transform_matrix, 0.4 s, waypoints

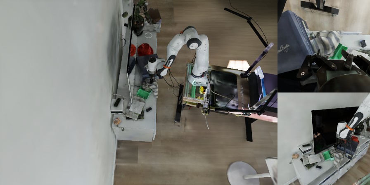R 456 141 670, -2 1 -100, -19 98 1, 88. Camera 308 1256 2320, 13 -49 -87, -97 -25 0
matrix: -0.981 -0.190 -0.022 0.456 -0.191 0.982 0.006 0.141 0.021 0.010 -1.000 0.670; gripper: 0.088

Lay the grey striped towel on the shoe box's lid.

matrix: -0.984 -0.179 -0.008 0.466 -0.179 0.984 0.000 0.149 0.008 0.001 -1.000 0.586
